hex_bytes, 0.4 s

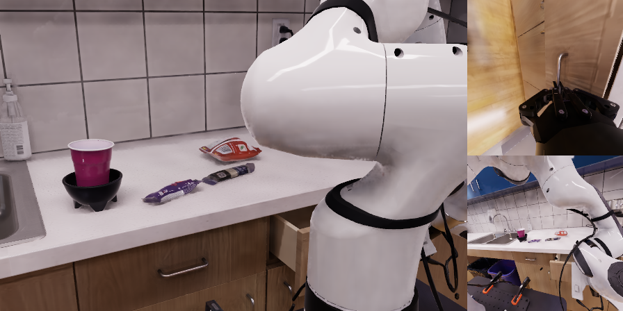R 362 505 924, -31 77 56, -36 -64 68, 9. Camera 568, 0 29 96, 100 0 0

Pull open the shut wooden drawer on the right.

8025D565283B801802FFF
